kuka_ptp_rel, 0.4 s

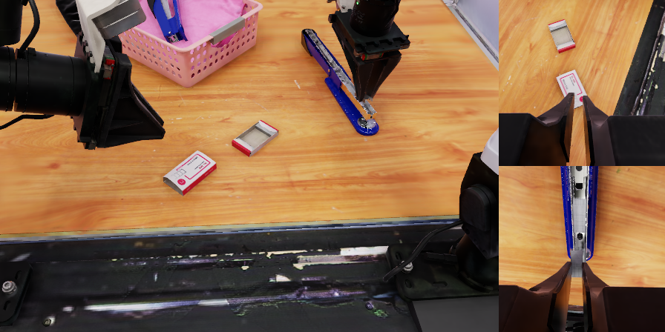R joints 15 97 65 -50 1 2, 281 -232 58, 12 2 -99, 21 -98 1, 12. L joints -52 45 20 -1 14 7, 144 60 123, 34 -83 -43, -92 -38 1, 8. Camera -218 -27 437, 68 -4 -74, -6 -100 0

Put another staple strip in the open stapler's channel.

R: PTP_REL {A1 0.00, A2 -0.10, A3 -0.26, A4 0.17, A5 -0.01, A6 -0.01}
R: GRIP(4.2)
L: GRIP(7.6)
